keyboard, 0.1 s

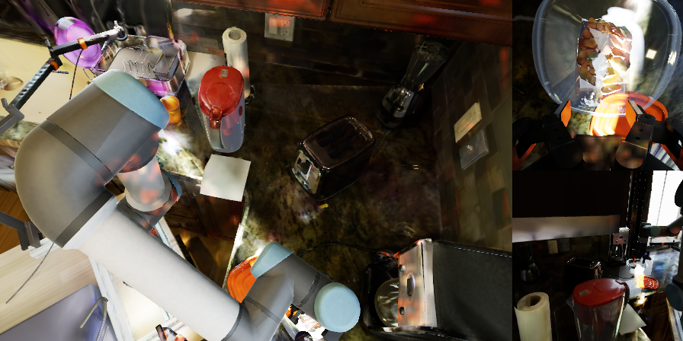R 121 841 91, -6 98 18, -69 9 -72, 65. Camera 962, 0 88 48, 100 0 0

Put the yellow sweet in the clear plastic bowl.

> d9 f2 w19 e3 x20
